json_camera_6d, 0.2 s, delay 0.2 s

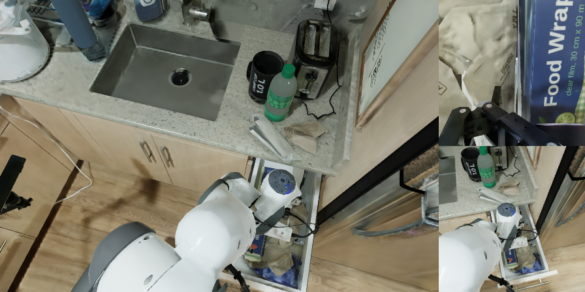R 156 239 1036, 1 45 89, -96 -24 13, 86. Camera 942, 0 -44 -90
{"arm": {"position": [0.156, 0.239, 1.036], "rotation": [-0.274, 0.861, -0.429, -0.962, -0.242, 0.129], "gripper": 0.086}}

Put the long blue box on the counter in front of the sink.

{"arm": {"position": [0.148, 0.235, 1.040], "rotation": [-0.270, 0.863, -0.426, -0.963, -0.239, 0.124], "gripper": 0.068}}
